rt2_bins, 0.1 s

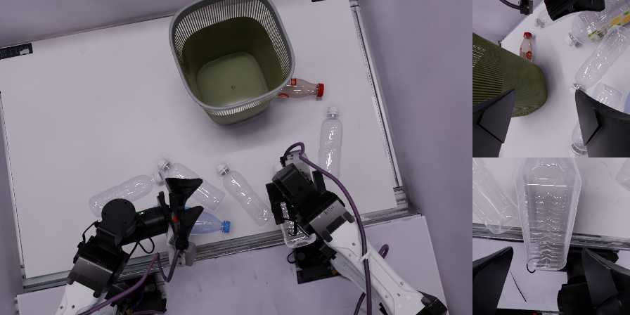R 151 -217 129, 15 2 -99, 7 -100 -1, 85. L 223 12 259, 6 -94 -34, -77 17 -61, 76. Camera 226 -78 1030, 9 -1 -100, -20 -98 0

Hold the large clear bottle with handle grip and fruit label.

0 128 128 128 128 128 128 0 125 119 129 135 118 111 29
